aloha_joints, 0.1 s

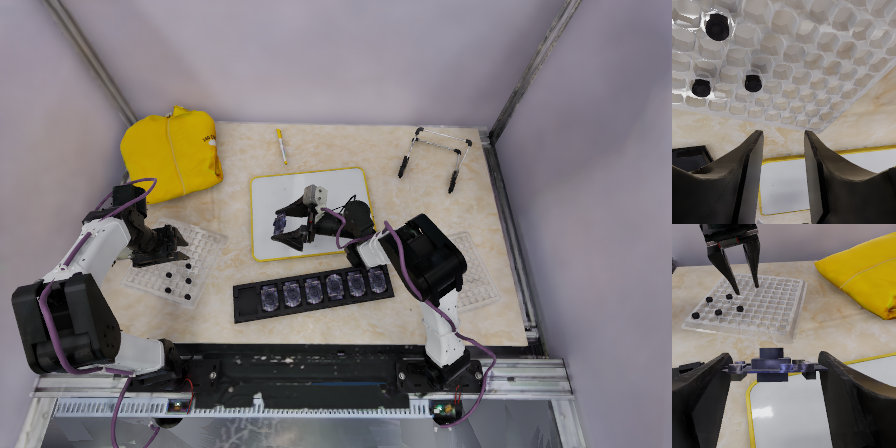R joints 34 120 52 78 -51 8, 325 75 147, 8 99 11, 100 -8 -1, 64. L joints 13 87 55 -50 2 -89, 285 324 72, 15 -1 -99, 97 20 15, 30. Camera -82 -48 931, 46 -2 -89, 0 -100 2
[0.224, 1.515, 0.960, -0.866, 0.042, -1.560, 0.34, 0.587, 2.094, 0.914, 1.361, -0.898, 0.133, 0.74]

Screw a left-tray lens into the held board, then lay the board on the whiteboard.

[0.232, 1.552, 0.922, -0.859, 0.016, -1.577, 0.34, 0.587, 2.094, 0.914, 1.361, -0.898, 0.133, 0.27]
